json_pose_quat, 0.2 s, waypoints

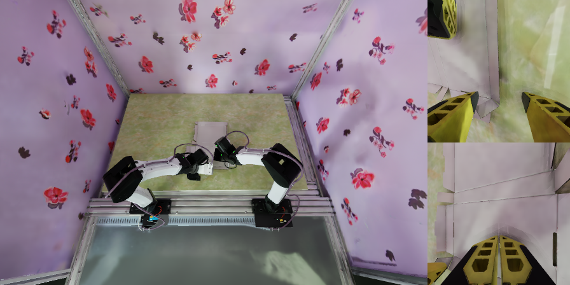R 283 -34 15, 42 36 -83, 1 -92 -39, 0. L 193 71 28, 29 -20 -94, -95 5 -31, 69. Camera -165 -5 951, 50 -1 -87, 0 -100 1
{"right": {"position": [0.283, -0.034, 0.015], "rotation": [0.197, -0.957, 0.040, -0.211], "gripper": 0.000}, "left": {"position": [0.193, 0.071, 0.028], "rotation": [0.042, -0.666, 0.724, -0.174], "gripper": 0.069}}

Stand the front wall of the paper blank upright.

{"right": {"position": [0.281, -0.041, 0.011], "rotation": [0.184, -0.961, 0.043, -0.205]}, "left": {"position": [0.206, 0.058, 0.032], "rotation": [0.052, -0.662, 0.713, -0.225], "gripper": 0.070}}
